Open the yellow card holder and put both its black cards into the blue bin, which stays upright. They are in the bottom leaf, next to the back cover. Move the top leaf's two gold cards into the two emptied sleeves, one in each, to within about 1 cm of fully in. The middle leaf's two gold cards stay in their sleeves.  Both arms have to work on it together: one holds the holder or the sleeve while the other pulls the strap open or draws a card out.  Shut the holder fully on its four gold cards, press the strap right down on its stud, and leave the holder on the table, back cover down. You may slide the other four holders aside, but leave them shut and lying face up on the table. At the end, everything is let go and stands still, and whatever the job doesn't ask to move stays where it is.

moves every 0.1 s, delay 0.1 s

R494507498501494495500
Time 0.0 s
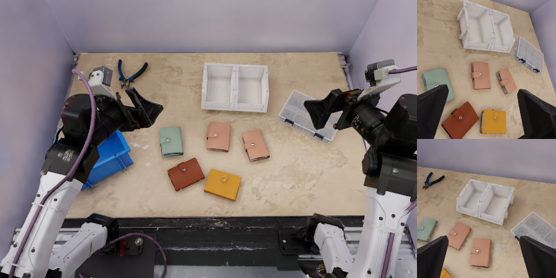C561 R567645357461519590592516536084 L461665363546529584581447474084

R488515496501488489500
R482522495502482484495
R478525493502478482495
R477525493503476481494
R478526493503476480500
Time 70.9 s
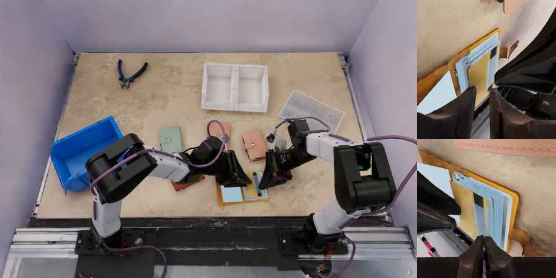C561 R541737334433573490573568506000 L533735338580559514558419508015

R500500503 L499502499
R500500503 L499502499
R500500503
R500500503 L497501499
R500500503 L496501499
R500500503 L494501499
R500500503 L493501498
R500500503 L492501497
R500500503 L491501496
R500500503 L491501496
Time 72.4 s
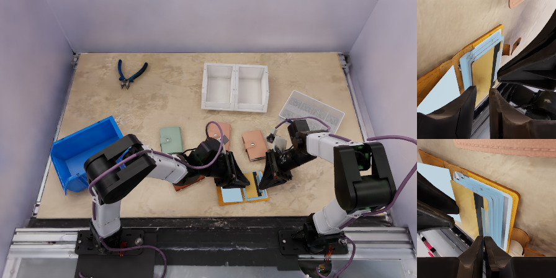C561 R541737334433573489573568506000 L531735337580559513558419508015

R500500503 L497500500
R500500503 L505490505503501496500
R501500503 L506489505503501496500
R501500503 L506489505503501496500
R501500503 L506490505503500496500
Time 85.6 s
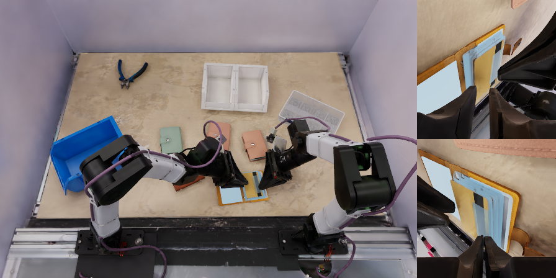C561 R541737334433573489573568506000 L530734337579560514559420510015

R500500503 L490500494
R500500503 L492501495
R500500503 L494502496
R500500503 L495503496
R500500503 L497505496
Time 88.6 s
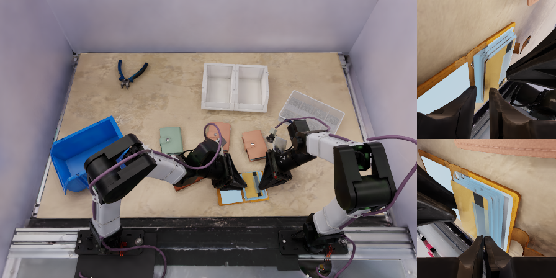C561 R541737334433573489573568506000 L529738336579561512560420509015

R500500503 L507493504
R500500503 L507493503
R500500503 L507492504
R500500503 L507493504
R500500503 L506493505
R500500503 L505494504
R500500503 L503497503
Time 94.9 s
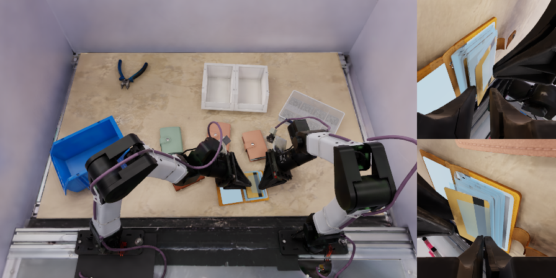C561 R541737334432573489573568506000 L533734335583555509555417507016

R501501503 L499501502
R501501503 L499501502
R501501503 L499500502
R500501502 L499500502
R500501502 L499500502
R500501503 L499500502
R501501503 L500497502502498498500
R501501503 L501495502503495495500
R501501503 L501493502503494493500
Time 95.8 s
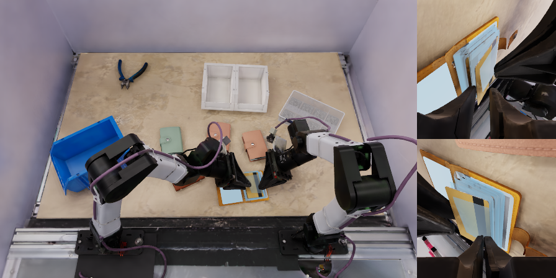C561 R541737334432573489573568506000 L533734335583556509555417508016

R500501503 L501491502504493491500
R500501502 L501490502504494490500
R500501503 L500489502504496489500
R501501503 L501490502503497490500
R501501503 L501491502502498492500
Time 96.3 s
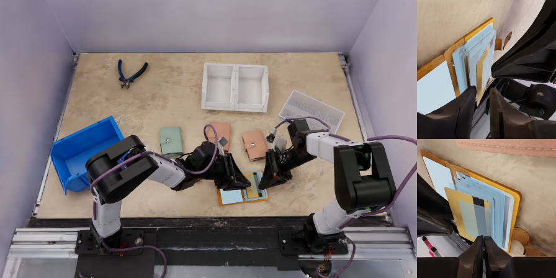C561 R541737334432573489573568506000 L532733335585550514550414508016

R501501503 L501493502502498494500
R500501503 L501494502502498495500
R500501503 L501494502502499495500
R500501503 L501495501502499495500
R501501503 L501495501502499496500
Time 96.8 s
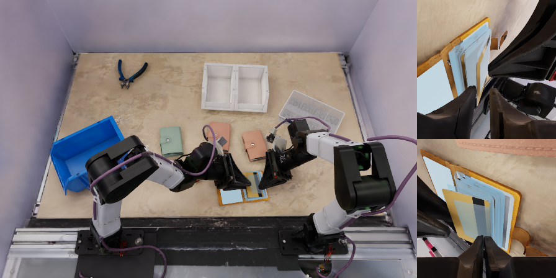C561 R541737334432573489573568506000 L532732335587548515547412508016

R501502503 L501496502501499497500
R501502503 L501498502
R500502503 L501499502
R501502503
R501502503
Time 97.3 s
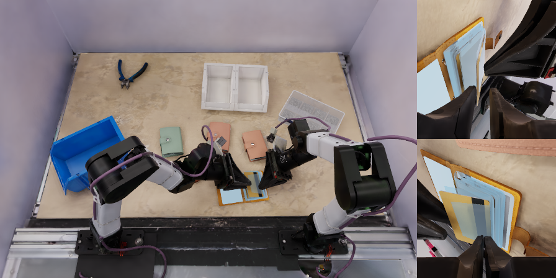C561 R541736334432573489573568505000 L533731335588545516544411508016

R501502503
R500502503
R500502503
R500502503
R501502503 L499503500500500500492
R500502503 L498505500500500500492
R500502503 L498506500500500500486
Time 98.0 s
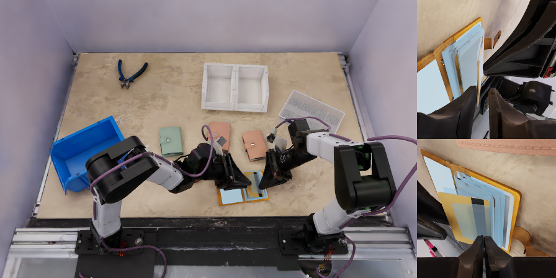C561 R541736334432573489573569505000 L533731336588545516544410507011

R500502503 L497507499500500500492
R500502503 L498505498
R500502503 L498504498
R500502503 L499504498
R500502503 L498504499
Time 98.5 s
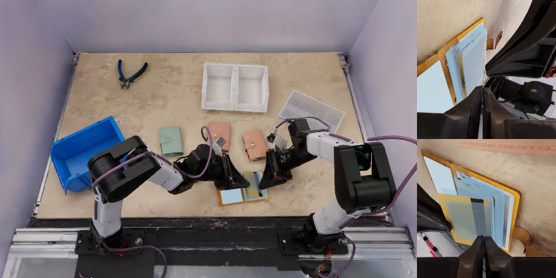C561 R541736334432573489573569505000 L532732335588544517543410507000

R500502503 L498504498
R500502503 L498504499
R500502503 L499504498
R500502503 L499504498
R500502503 L499504498
R500502503 L499504499
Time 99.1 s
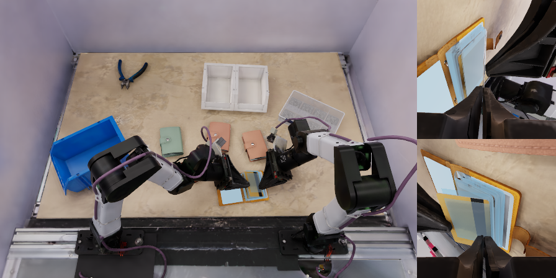C561 R541736334432573489573569505000 L532732335589543517543410507000

R500502503 L499504499
R500502503 L499503498
R500502503 L488498496
R500502503 L477493494
R500502503 L467487492
R500502503 L462481492
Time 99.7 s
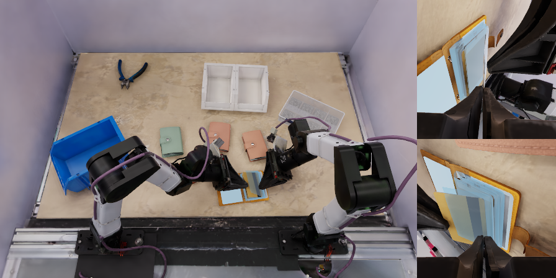C561 R542736334432573489573568505000 L530732335589543517543410507000

R500502502 L466471496
R500502502 L471464499500503502500
R500502502 L479467499500504502500
R500502502 L481479510500507503500
R499501502 L480499521498510507500
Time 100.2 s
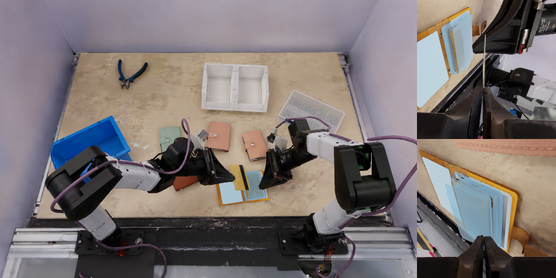C561 R542737334433573489573568505000 L519718336590540520539408506000

R499501502 L481510528497511508500
R499496502 L481512530497512508500
R499492502 L481512525497515508500
R499488502 L482510523497515507500
R500485508501499501515 L480509526497515506500
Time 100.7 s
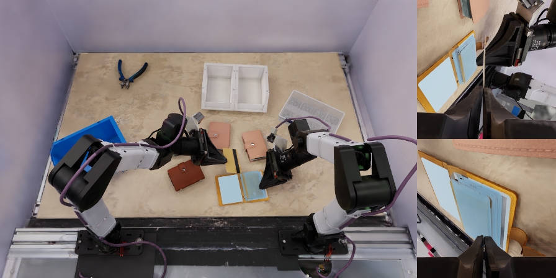C561 R542737334433574490573568506000 L514718352589543514543410504000

R502482515501499502515 L479509525497515506500
R502480519501499503513 L480510522496515506500
R501480520500500505517 L479508523495515506500
R500478517497501507515 L479507520495515505500
R499476516496501508512 L479506518494515505500
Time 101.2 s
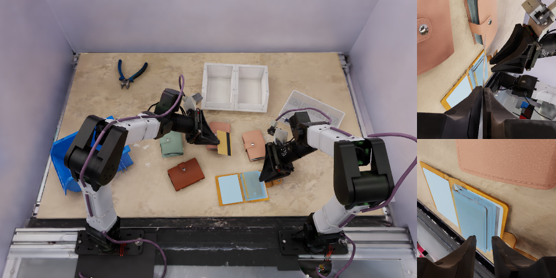C561 R544736341436576491576565511023 L509720369588547506547412497000

R497477511496501508500 L482505506494512504500
R495479504496501508500 L484504500493511504500
R493481498496502508500 L486502496492510503500
R492482497496502508500 L487500500493510502500
R492482498496503508500 L487500501493508502500
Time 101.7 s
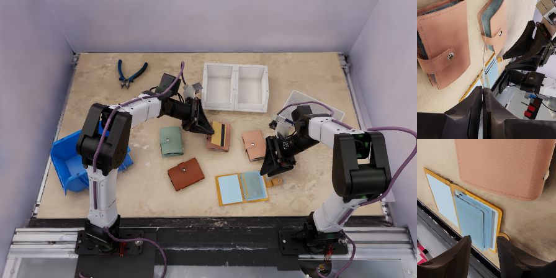C561 R546734345436576491575565512030 L505722378586550498550414492000

R492482499496503508500 L487499497493507501500
R492483499497502508500 L489498494493507501500
R492485501498502507500 L491497493493506500500
R493489500499501506500 L491496494493506500500
R494493499499501504500 L491496495493505500500
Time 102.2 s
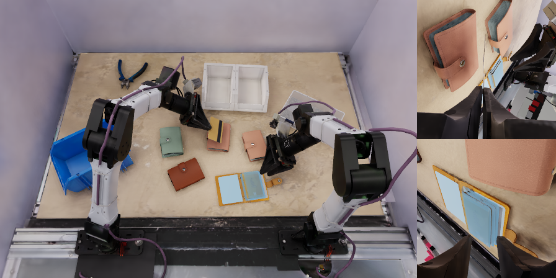C561 R545731344433573489573568509030 L502723383585552494551415490000

R497495500 L491495494493505500500
R498497501 L492495492493504500500
L494494489493504500500
L495494488493503499500
L495494488493503499500
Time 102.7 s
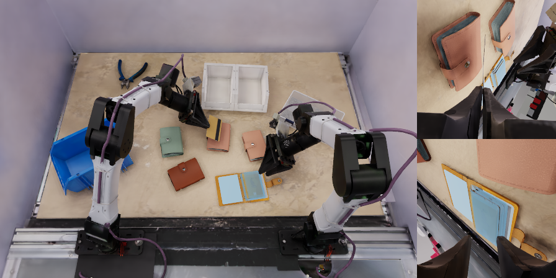C561 R543730344430571489571570507030 L501723385584553492552415489000

L495494488493503499500
L496494488493503499500
L496495489494502499500
L496497490494502500500
L497499492494501500500
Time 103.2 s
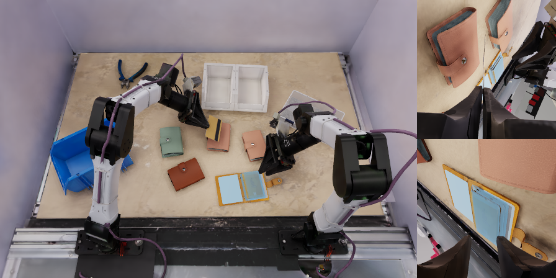C561 R543729344430571489571570507030 L501722384585551490551414489000

R501501501 L498499494495500501500
R501501501 L499500496
R501502501 L499501498
hold
hold
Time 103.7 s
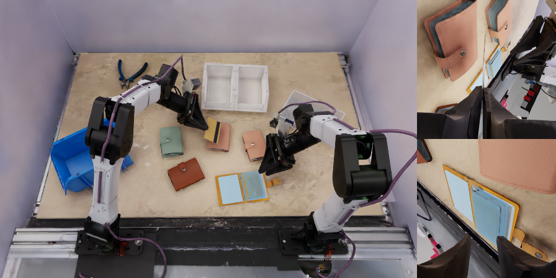C561 R543729344430571489571570507030 L500722382585551486551414493000

hold
L500505502
L499510503
L499514504
L499516505
L499515505
L499513505502499500500
L499512505
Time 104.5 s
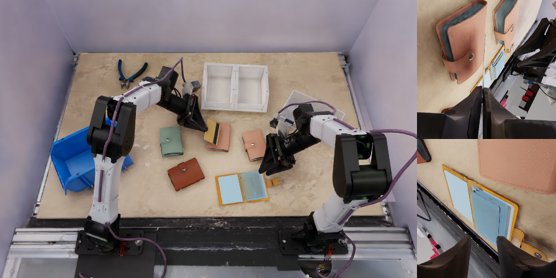C561 R543729344431571489571570507030 L500725382585551486551414495000

L499512505
L498513503
L498513501
L499510500
L499508499
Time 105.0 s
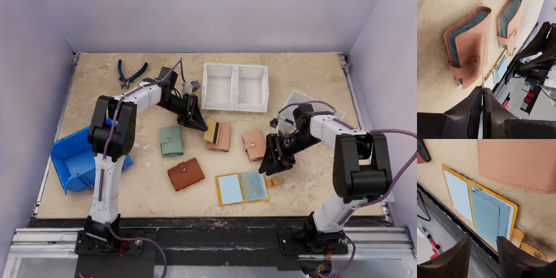C561 R544729344431571489571570507030 L499727384585551487551414493000

L499507499
L499507499
L499507498
L499506498
L499505499
